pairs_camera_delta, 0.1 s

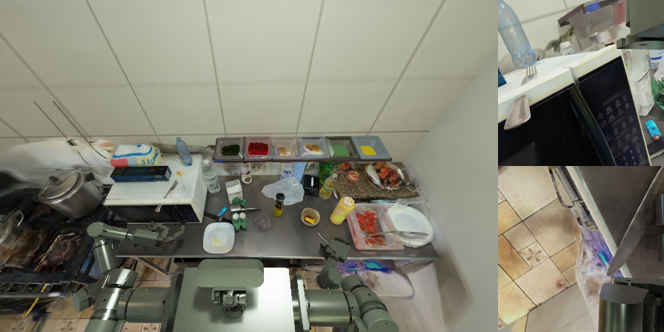R 501 518 1160, 6 73 69, -93 29 -23, 72, tips -59 -51 145, -79 -132 144, -56 -154 142, -6 -90 64. L -459 314 1051, 0 -49 87, 100 -2 -1, 129, tips -62 47 147, -95 192 126, -73 218 120, -11 105 32. Camera 1267, -3 -64 -77

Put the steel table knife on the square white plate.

R: position x=-9 y=+5 z=-3 rotation rx=+0.2 ry=+3.3 rz=+3.7 grip=+3 thumb thumb_x=+0 thumb_y=-1 thumb_z=+0 index index_x=+0 index_y=+0 index_z=+0 middle middle_x=+0 middle_y=+0 middle_z=+0 ring ring_x=+0 ring_y=+0 ring_z=+0 | L: position x=+0 y=+0 z=+0 grip=+1 middle middle_x=-1 middle_y=+1 middle_z=+0
